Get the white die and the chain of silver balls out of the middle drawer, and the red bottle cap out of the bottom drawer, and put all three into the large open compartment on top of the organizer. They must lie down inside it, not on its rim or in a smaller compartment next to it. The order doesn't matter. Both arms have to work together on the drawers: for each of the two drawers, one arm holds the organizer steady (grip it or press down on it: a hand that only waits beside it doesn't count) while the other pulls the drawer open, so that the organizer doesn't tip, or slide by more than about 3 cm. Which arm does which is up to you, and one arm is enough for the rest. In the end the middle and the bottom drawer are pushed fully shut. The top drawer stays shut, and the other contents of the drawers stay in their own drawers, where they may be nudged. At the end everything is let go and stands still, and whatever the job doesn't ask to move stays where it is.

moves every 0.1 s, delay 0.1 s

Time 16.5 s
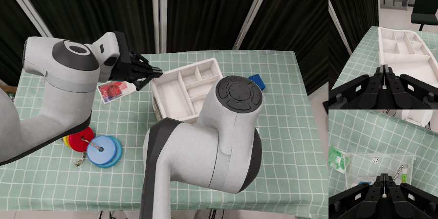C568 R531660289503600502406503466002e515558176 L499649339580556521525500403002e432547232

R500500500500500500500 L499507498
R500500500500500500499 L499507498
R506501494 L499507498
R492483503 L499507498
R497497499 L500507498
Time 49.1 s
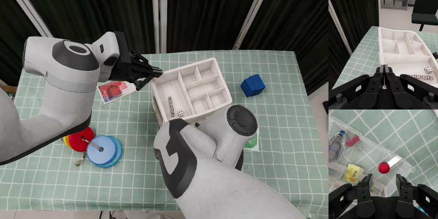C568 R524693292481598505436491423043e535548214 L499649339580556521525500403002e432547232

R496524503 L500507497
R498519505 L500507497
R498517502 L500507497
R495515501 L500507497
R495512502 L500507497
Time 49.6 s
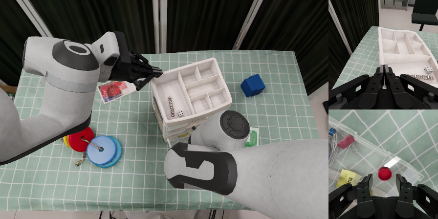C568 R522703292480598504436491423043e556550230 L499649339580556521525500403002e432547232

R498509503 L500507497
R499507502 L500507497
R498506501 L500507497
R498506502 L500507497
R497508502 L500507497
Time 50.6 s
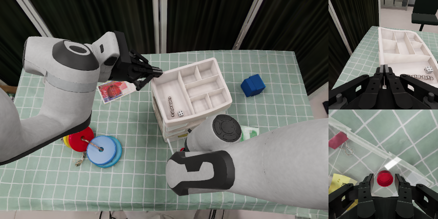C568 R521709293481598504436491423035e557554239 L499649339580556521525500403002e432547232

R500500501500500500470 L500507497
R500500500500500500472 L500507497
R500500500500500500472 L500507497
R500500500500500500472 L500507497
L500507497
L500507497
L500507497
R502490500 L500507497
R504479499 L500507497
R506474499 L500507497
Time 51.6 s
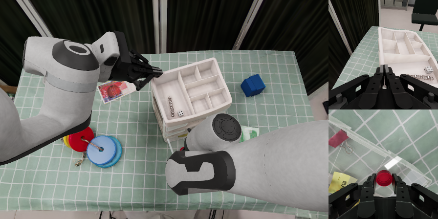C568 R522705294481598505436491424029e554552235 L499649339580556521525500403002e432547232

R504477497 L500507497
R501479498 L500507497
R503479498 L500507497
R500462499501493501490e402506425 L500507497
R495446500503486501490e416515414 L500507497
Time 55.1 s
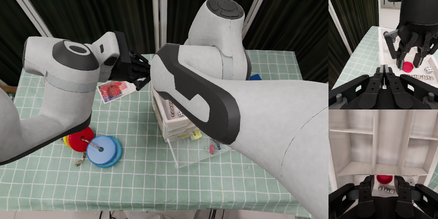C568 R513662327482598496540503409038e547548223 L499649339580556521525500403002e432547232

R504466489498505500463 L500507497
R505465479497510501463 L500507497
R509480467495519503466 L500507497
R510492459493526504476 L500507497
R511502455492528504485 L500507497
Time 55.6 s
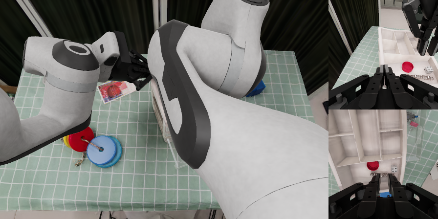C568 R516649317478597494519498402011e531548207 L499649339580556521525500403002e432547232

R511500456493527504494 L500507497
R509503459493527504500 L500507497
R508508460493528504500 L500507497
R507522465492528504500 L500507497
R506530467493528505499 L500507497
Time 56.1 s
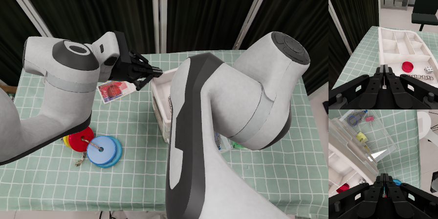C568 R522653296468595494467483407002e517554189 L499649339580556521525500403002e432547232

R505541471493527505499 L500507497
R505546475493528504499 L500507497
R503548477493528503499 L500507497
R502548478493527503499e497500506 L500507497
R503548478493527504499 L500507497
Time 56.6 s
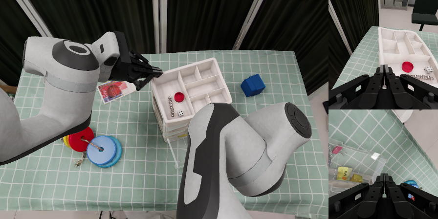C568 R526678280458591501425466444002e516555189 L499649339580556521525500403002e432547232

R503548479493527504499 L500507497
R502549487498519504499 L500507497
R500550494502511503499 L500507497
R498541503504506503499 L500507497
R498532508504503502499 L500507497
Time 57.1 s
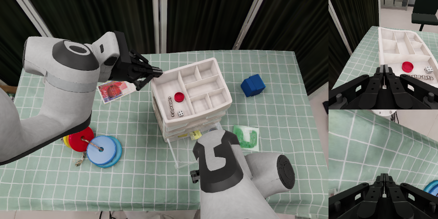C568 R527703272454588511414459471002e532550210 L499649339580556521525500403002e432547232

R496516517505502502499 L500507497
R492509520506502501499e578515546 L500507497
R489503529507503502499 L500507497
R487501535507503501499 L500507497
R483500543508503502499 L500507497
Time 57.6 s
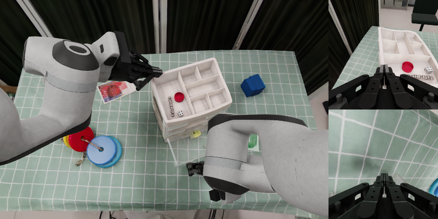C568 R524707282452585521414459470002e566553235 L499649339580556521525500403002e432547232

R483502547509504503499 L500507497
R488502540506503502499 L500507498
R492502530503502501499 L500507497
R494500520 L500507497
R494500516 L500507497
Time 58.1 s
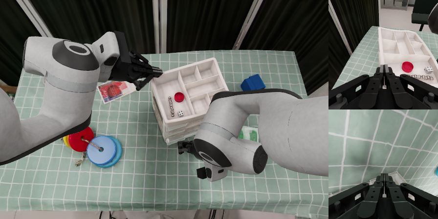C568 R517707302451581532414459470002e568559246 L499649339580556521525500403002e432547232

R497501508 L500507497
R499501504 L500507497
L500507497
L500507497
L500507497
L500507497
L500507497
L500507497
R502497494 L499499497
R505495486 L498492497
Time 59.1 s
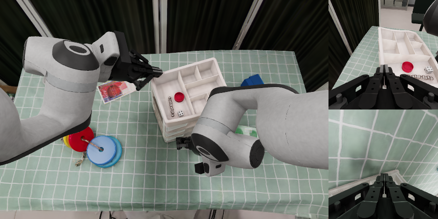C568 R516708304451581531414459471002e568559246 L499649339580556521525500403002e431547231

R513486478 L494480496
R518479477 L490471496
R523473484500499499540 L483473492500500500540
R522471488499499500540 L479478490499500500540
R518476491499500500540 L480484491499500501540
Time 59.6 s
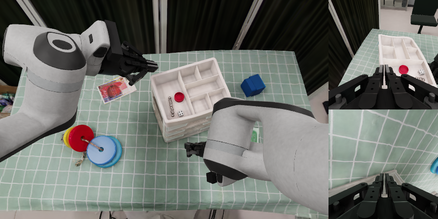C568 R524699297450581532414459470009e559551230 L494639337580557521525500403009e427545224

R515481489498500499540e406501449 L486486493500500501540
R510491489498500499540e457504472 L495494496500500500540
R503497497499500501540 L498500498499500500540
R503503500500501501540 L499502499499500500540
R504501500500500500537 L499500500500500501536
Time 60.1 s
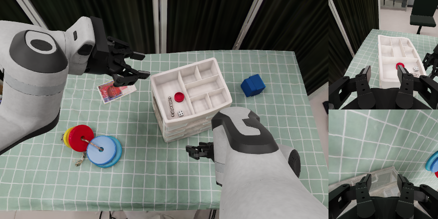C568 R529692294450581531414459470056e529549212 L489634335579557521526500403059e423545218

R500501498500500499529 L499500500500500501527
R500501498500500499520 L499500500500500500518
R502501499500501499512 L500500499500500500509
hold
hold
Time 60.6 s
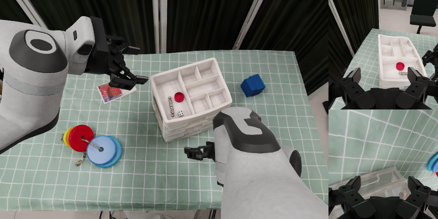C568 R529693294451581531414459470085e530549213 L489634335579557521525500403085e423545219

hold
hold
hold
hold
hold
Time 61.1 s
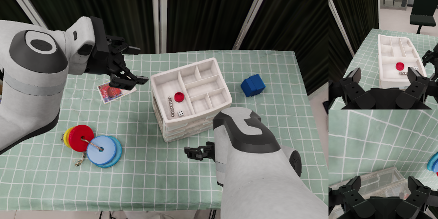C568 R529693294451581532413460470085e530549213 L489634335579557521525500403085e423545218

hold
hold
hold
hold
hold
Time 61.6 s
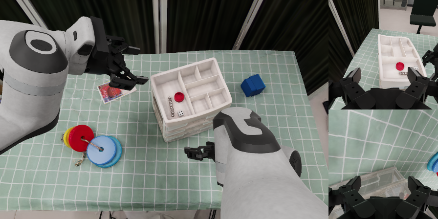C568 R529693294451581532413460470085e530549213 L489634335579557521525500403085e423545218

hold
hold
hold
hold
hold
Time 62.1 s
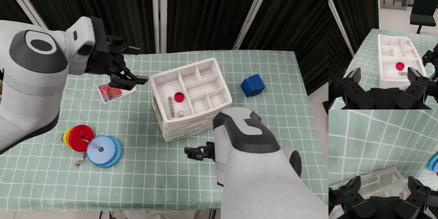C568 R529693294451581532413460470085e530549213 L489634335579557521525500403085e423545218

done
